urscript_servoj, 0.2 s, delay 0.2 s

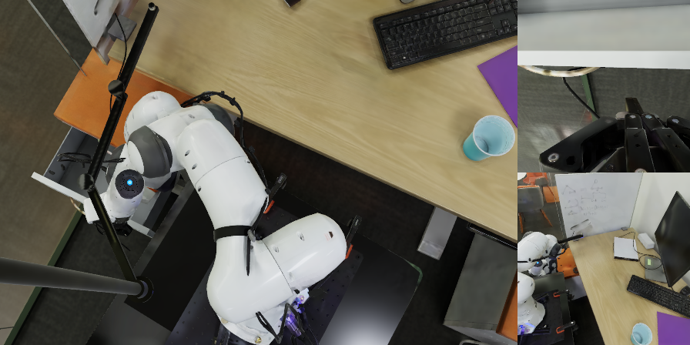R joints 60 93 22 -82 -143 186 21, 481 100 482, 23 36 -91, -97 6 -22, 0. Camera -2 66 2156, 11 -19 -98, -87 -49 0
servoj([1.0400, 1.6290, 0.3760, -1.4257, -2.4875, 3.2500, 0.3628])
rq_move(255)

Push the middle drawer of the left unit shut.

servoj([1.2167, 1.6396, 0.2456, -1.3789, -2.4643, 3.2815, 0.3588])
